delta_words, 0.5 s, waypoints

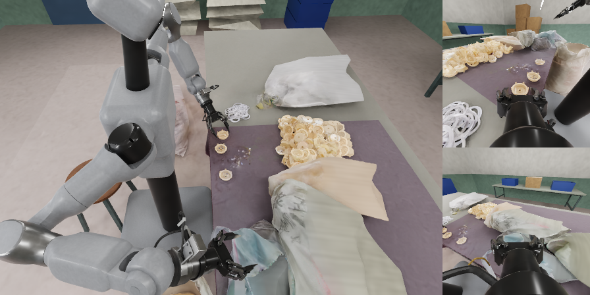R 73 737 286, 74 56 37, 46 -2 -89, 88. L 10 974 982, 47 53 -70, -83 0 -56, 75. Camera 991, 0 74 67, 100 0 0

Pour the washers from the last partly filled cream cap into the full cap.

L left 4 up 16 away 5 tipaway 0 open 12
